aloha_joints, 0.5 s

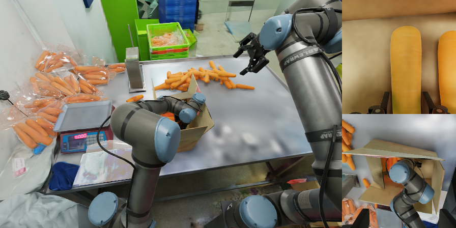R joints -79 -83 -72 -98 116 93, 465 -230 560, 17 46 -87, -96 -14 -26, 88. L joints -116 -121 -95 -67 107 -128, 496 2 35, -6 37 -93, 98 17 0, 44. Camera -112 24 935, 64 3 -77, 3 -100 -1
[-2.018, -2.120, -1.657, -1.167, 1.861, -2.233, 0.50, -1.376, -1.450, -1.258, -1.704, 2.020, 1.626, 1.00]

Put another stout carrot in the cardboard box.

[-1.978, -1.967, -1.582, -1.383, 1.850, -2.217, 0.50, -1.376, -1.450, -1.258, -1.704, 2.020, 1.626, 1.00]
